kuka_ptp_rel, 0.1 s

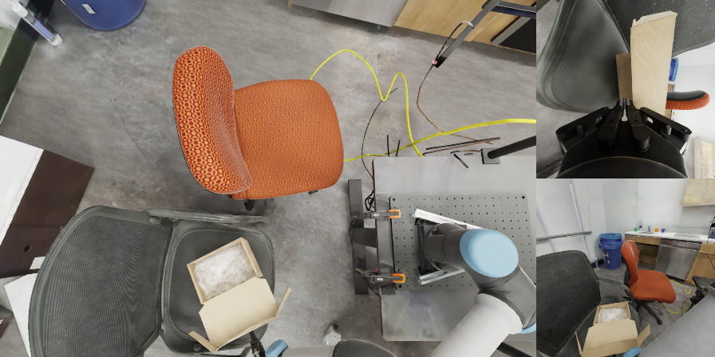R joints -147 -16 72 -131 -150 17, 625 304 618, 36 -80 -48, 19 -44 88, 5. Camera 557 -74 1868, 0 -15 -99, -100 2 0

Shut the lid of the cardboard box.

PTP_REL {A1 0.09, A2 0.36, A3 -0.27, A4 0.07, A5 0.02, A6 0.18}
GRIP(4.5)
